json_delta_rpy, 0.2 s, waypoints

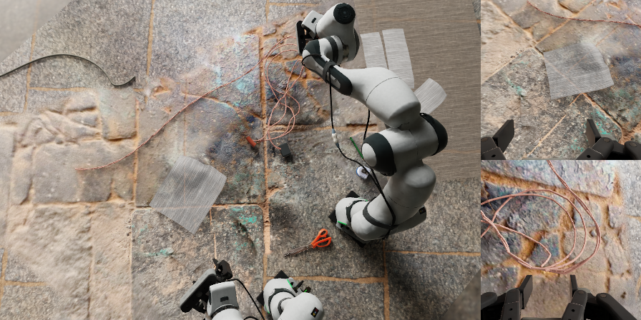R 656 -615 203, 22 -10 -97, 76 -60 23, 50. L 347 302 403, 49 -1 -87, 0 -100 2, 89. Camera 430 56 1329, 9 -10 -99, -73 -69 0

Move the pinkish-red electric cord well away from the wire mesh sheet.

{"right": {"position": {"x": 2.8, "y": -1.5, "z": -1.9}, "rotation": {"roll": -0.1, "pitch": 0.1, "yaw": -0.1}}, "left": {"position": {"x": 0.0, "y": 0.0, "z": 0.1}}}
